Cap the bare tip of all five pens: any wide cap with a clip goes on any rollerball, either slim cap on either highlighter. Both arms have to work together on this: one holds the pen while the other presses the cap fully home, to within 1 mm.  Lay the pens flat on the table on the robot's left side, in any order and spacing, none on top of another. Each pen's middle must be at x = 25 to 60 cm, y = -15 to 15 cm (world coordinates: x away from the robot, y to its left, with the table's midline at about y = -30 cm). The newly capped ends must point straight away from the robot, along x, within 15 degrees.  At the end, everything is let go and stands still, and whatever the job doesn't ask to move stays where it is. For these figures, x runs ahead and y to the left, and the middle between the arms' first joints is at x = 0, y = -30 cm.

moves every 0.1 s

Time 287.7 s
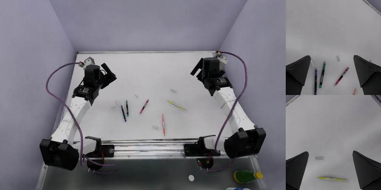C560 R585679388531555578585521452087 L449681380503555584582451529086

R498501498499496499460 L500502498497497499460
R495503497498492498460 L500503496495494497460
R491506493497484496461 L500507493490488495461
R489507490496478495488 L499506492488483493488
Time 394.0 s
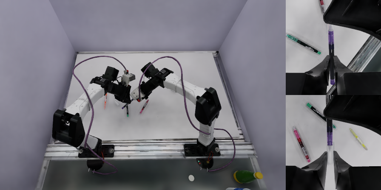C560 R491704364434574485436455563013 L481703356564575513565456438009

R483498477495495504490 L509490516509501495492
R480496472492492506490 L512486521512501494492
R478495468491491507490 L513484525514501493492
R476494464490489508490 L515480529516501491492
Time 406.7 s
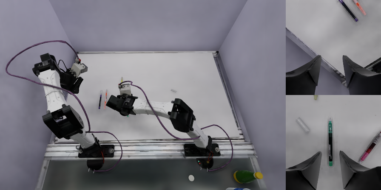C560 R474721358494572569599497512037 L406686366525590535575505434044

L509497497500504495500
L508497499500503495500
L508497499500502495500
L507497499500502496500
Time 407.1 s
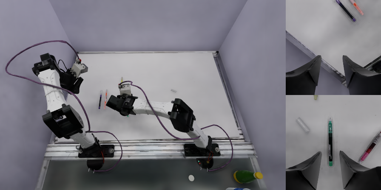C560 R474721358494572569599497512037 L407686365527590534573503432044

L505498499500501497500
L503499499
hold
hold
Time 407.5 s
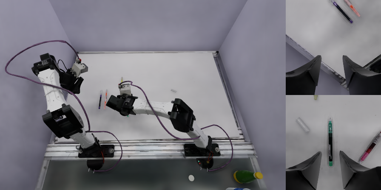C560 R474721358494572569599497512037 L408685365530589534573502431044

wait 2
R500507501
R499514503
R499523504
R500531505
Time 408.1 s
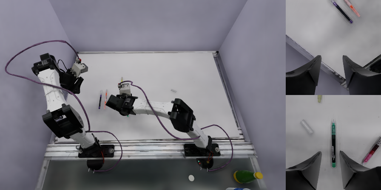C560 R472720359491571570599500512037 L408685365530589534573501431044

R503538504499500497500
R504539502498500495500
R506541502498500494500
R507542502498500494500
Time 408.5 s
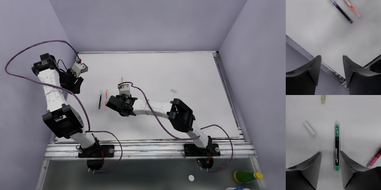C560 R470722360489570571599503512037 L408685365530589534573501431044

R509543502497500493500
R510542501497500493500
R510541501497500493500
R510541500497500493500
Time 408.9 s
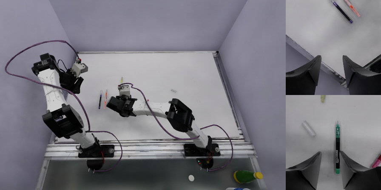C560 R470725360489569571599503513037 L408685365530589534573501431044

R510539500497500493500
R510538500497501493500
R512537499497501492500
R512536499497501492500
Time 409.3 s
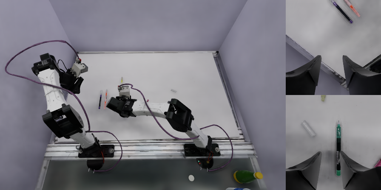C560 R469727360488569571599504513037 L408685365530589534573501431044

R512534499497501492500
R512533499497501493500
R512532499497501493500
R512532499497501493500
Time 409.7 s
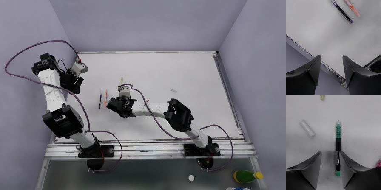C560 R470728360489569571599503513037 L408685365530589534573502431044

R512530499497501493500
R509520500498500495500
R504507500
R500500500
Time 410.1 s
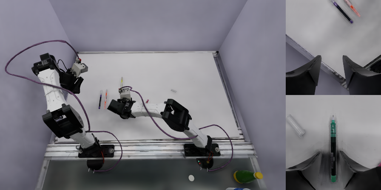C560 R472735360493571570599498512037 L408685365530589534573502431044

hold
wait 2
R500500500500500500464
R500501500500500500464
R501501500500500500476
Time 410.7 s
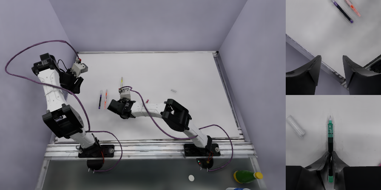C560 R472735360493571570599498512009 L408685365530589534573502431044

R500501499500500500493
R501501499500500500493
R501501499500500500493
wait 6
R501496499 L505501500500504501500
R501491499 L510502501500508502500
R502478499499499500493 L519504501499516504500
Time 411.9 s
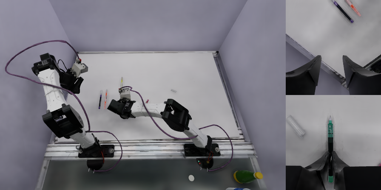C560 R472735360493571570599498512009 L408685365530589534572502431044

R504464499 L527506502499522506500
R513454496498495504493 L531508501499526507500
R522443494497491507493 L531511498498526507500
R522441495498490510493 L523512495497521506500
